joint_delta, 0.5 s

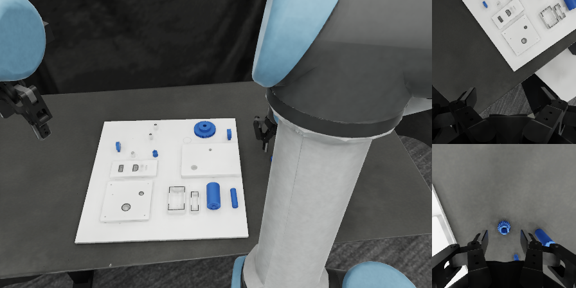R joints -197 -81 130 -139 -90 4, 448 -244 55, 0 0 -100, -36 -93 0, 45. L joints -204 -117 116 -90 -90 17, 331 250 321, 2 0 -100, -66 -75 -1, 85. Camera -130 2 726, 67 -10 -74, -15 -99 0

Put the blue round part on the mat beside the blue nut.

R541533447517501541501
